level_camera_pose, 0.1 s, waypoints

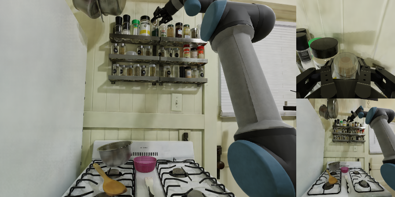R 42 -568 962, -68 30 67, 71 0 71, 45. Camera 294, 0 -8 100, 100 -2 0
R510358491432530567571500571045

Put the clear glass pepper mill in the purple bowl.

R511358490433530568571500571005
